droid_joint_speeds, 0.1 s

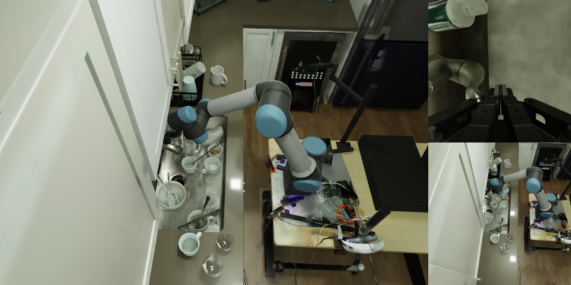R joints -193 -59 95 -181 -79 -98, 811 -7 247, 82 0 -57, 57 0 82, 1. Camera 425 849 1425, 3 -58 -82, -100 -5 0

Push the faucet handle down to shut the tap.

[0.00, -0.01, 0.04, -0.04, 0.00, 0.00, 1.00]
